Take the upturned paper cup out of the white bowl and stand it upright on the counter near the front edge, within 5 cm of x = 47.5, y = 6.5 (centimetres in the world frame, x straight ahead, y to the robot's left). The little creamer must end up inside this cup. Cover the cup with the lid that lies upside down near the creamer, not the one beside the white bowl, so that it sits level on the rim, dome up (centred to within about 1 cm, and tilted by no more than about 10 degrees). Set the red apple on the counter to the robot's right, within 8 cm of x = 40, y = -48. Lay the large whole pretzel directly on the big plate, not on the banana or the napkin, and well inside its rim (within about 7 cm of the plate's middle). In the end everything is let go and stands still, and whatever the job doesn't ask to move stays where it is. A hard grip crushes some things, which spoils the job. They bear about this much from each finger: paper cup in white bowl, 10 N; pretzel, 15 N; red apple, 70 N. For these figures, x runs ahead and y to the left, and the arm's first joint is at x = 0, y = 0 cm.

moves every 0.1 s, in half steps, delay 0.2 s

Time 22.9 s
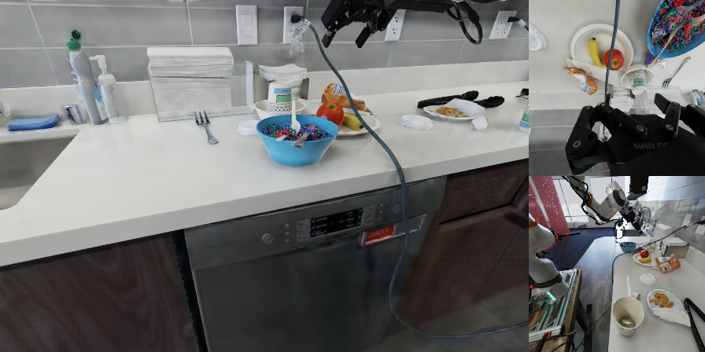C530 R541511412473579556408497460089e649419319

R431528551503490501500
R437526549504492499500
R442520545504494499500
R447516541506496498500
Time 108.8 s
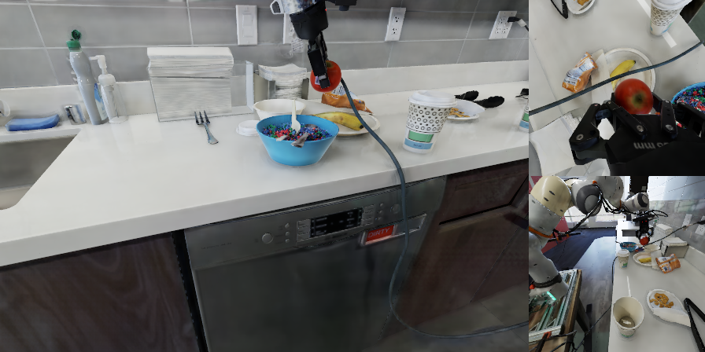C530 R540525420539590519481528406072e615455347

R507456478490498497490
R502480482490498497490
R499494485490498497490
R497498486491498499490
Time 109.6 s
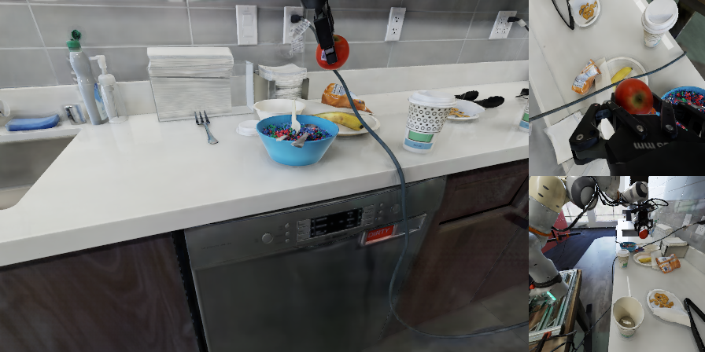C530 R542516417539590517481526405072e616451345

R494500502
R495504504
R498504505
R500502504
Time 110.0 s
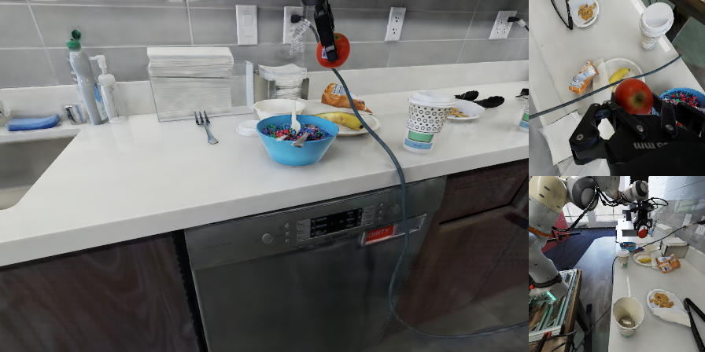C530 R541515416540591515482524405072e615452344

hold
hold
R514498503500502500490
R528498507500504500490
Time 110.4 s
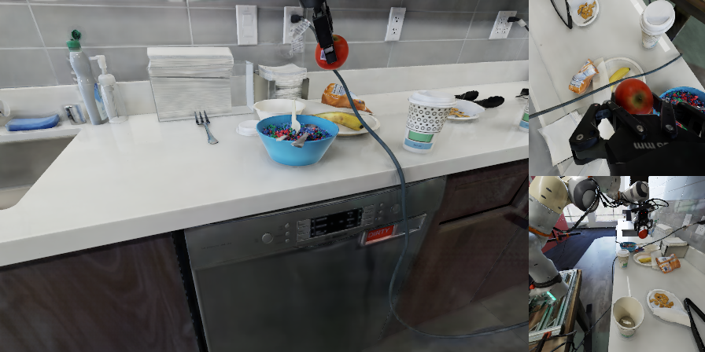C530 R541516417540591515482524405072e615453345

R557498515500510500490
R582498521500514500490
R586496519502514499490
R594496519503514501490
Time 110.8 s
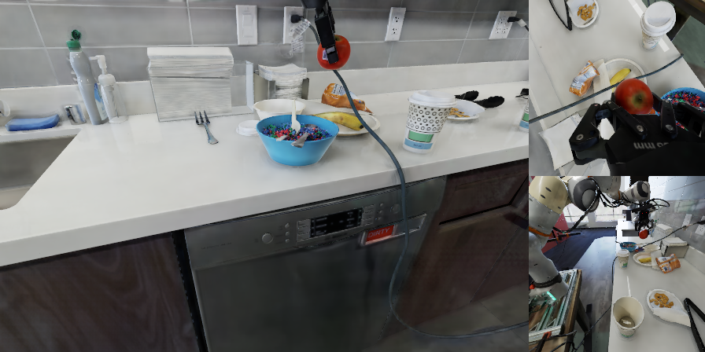C530 R545516419540591513479523405072e617452346

R595498516505514502490
R603500513505516502490
R581502504507514502490
R585504505507514502490
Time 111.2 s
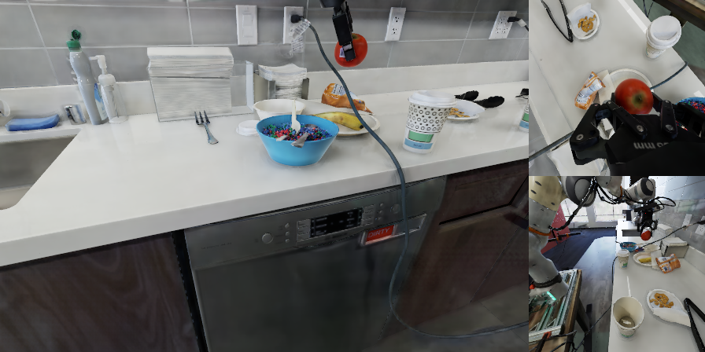C530 R557515424541591509472522406072e623447347

R587504504507514502490
R597506509507516502490
R581506504507514502490
R583506506507514502490
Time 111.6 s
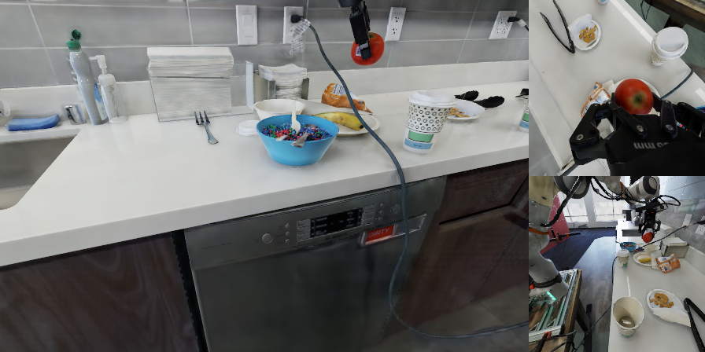C530 R568515427542591506466522408072e629442347

R587506504505514502490
R596506507505516502490
R578506503505514502490
R581508504507512502490
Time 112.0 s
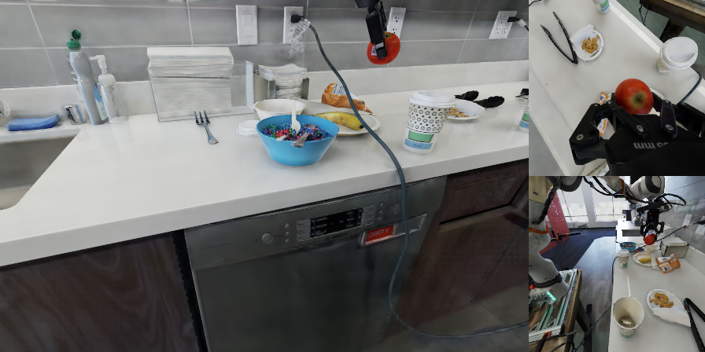C530 R580515431543590503460522411072e635438346

R583512506507512502490
R594514506505514502490
R575514502505512502490
R578516503505512502490
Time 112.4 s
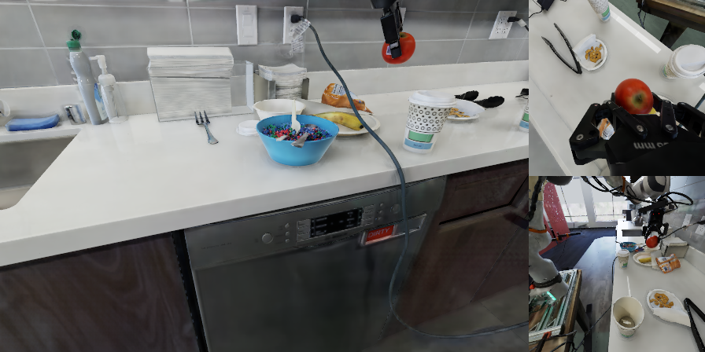C530 R591515434543590501454523414072e639435345

R582520504505510502490
R592522507504510500490
R575520500504508500490
R577520501503508503490
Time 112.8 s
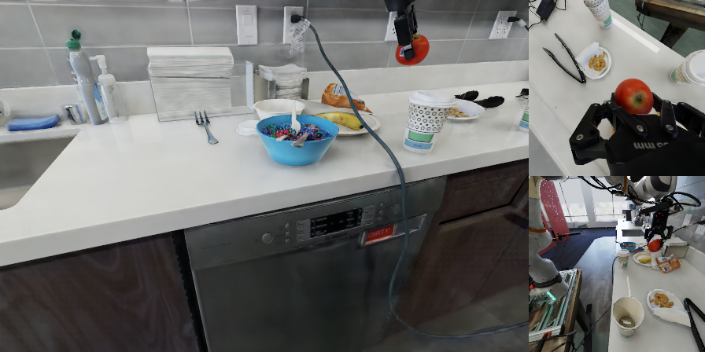C530 R602517437543590499449523417072e643434345

R580522503503508503490
R589524505503510503490
R573520501503506503490
R575522502503506503490
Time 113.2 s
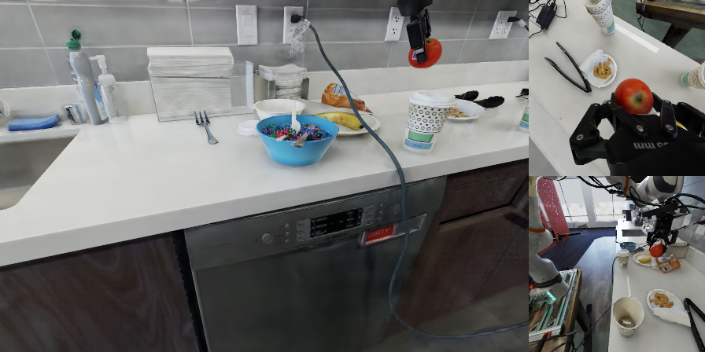C530 R613519441543590496444523420072e646433345

R577522501505508502490
R589524504505510502490
R570520500503506503490
R575522500503506503490
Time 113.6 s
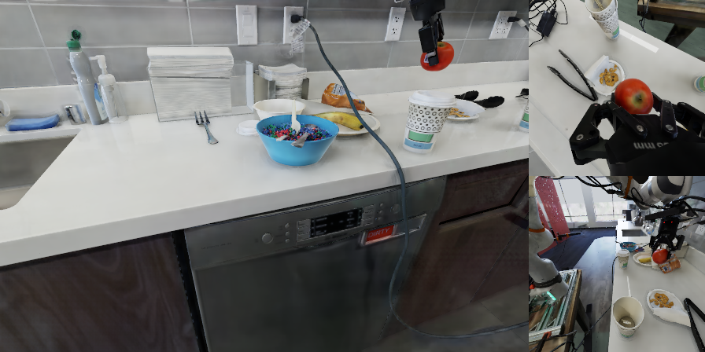C530 R624521444543590494440524423072e649432346

R577524501503508503490
R587526504503510503490
R568522498503506503490
R571524502503506503490
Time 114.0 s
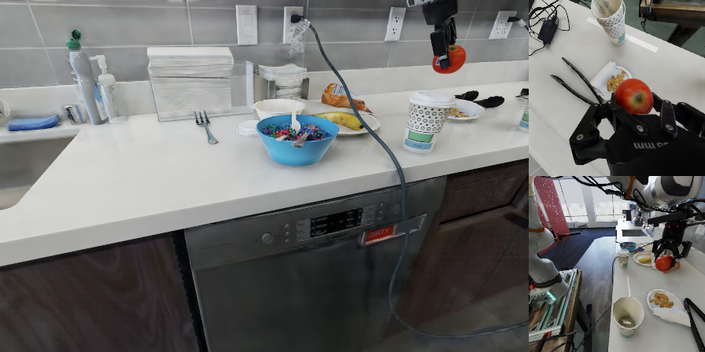C530 R635524447543590492436524427072e652432346

R573526503503508503490
R584530507503510503490
R565526504503506503490
R567530507501508504490
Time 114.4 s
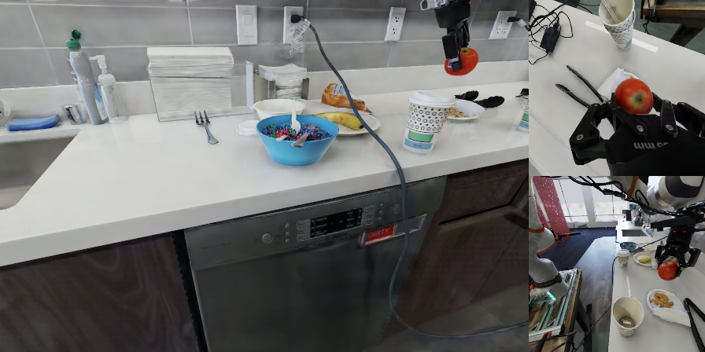C530 R646525450543590490433524430072e655432347

R569534509501508504490
R580536513501510504490
R562532511503506503490
R566532516503508503490
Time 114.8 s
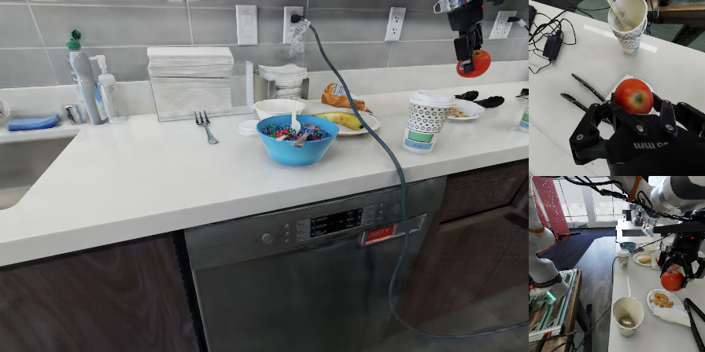C530 R657527452542590488430524433072e657433349

R567530520503508503490
R577532525503510503490
R561528520501508504490
R564530523502508506490
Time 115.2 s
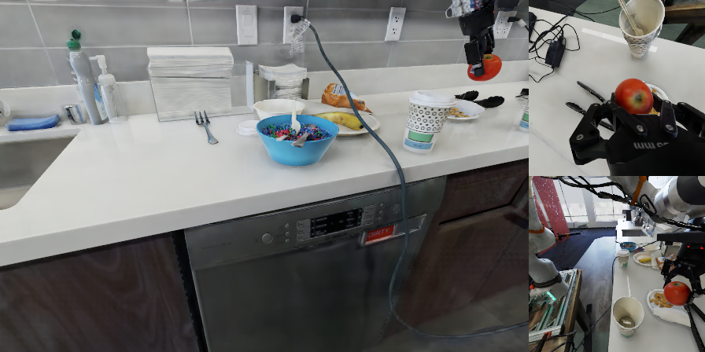C530 R668530454542590486426525437072e660434351

R568532524502508506490
R579534528503510503490
R561530522503508503490
R565534519503506503490
